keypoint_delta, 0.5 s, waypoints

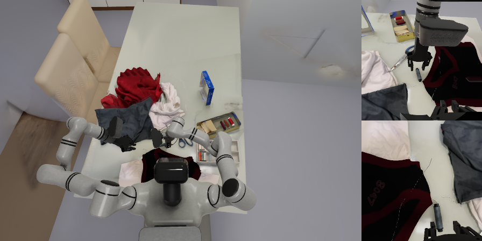R -91 1176 490, -22 96 16, -19 -20 96, 39. L -253 1059 416, 57 82 1, 1 0 -100, 16. Camera 1221, 0 88 47, 100 0 0

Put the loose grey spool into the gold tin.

R495525499504501494495499501 L500500500500500495500500504
